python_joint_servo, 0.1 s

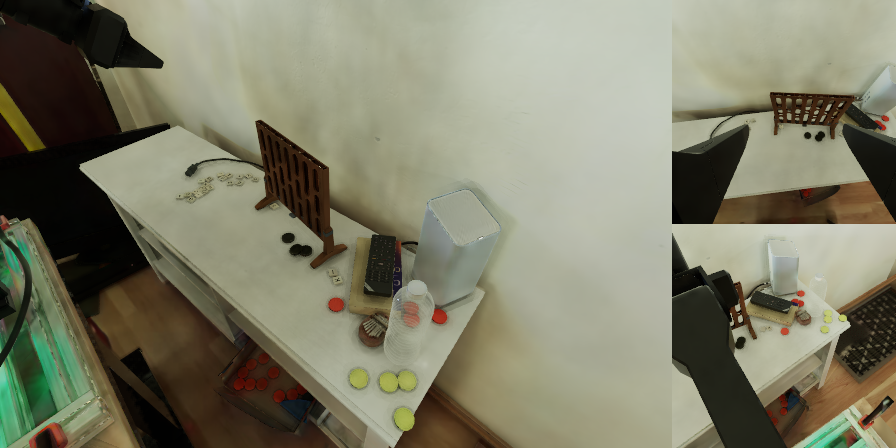R joints -1 70 75 -44 -1 1, 353 -3 442, 78 1 -63, -1 -100 -3, 86. Camera 188 -573 586, 51 52 -69, 71 -71 0
arm.servo_j([-0.021, 1.214, 1.303, -0.772, -0.023, 0.018])
arm.gripper.move(0.086)

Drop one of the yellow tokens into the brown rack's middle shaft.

arm.servo_j([-0.026, 1.224, 1.306, -0.770, -0.020, -0.002])
